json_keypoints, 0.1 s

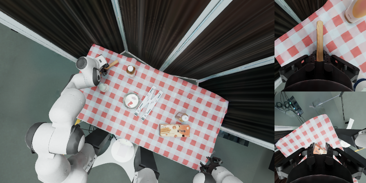R 328 -493 244, 0 0 -100, -86 50 0, 42. L 650 358 34, 16 -12 -98, -58 -82 0, 23. Camera 531 37 1143, 4 2 -100, 37 -93 0
{"right": {"points": [327.6, -492.5, 364.4, 354.5, -508.5, 244.5, 301.3, -477.3, 244.3]}, "left": {"points": [630.3, 372.0, 151.5, 637.5, 340.3, 34.0, 662.5, 375.8, 33.9]}}

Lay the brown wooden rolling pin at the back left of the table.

{"right": {"points": [327.6, -492.5, 364.5, 354.4, -508.4, 244.6, 301.3, -477.3, 244.4]}, "left": {"points": [631.7, 372.5, 146.2, 646.2, 350.2, 28.8, 657.8, 366.5, 28.8]}}
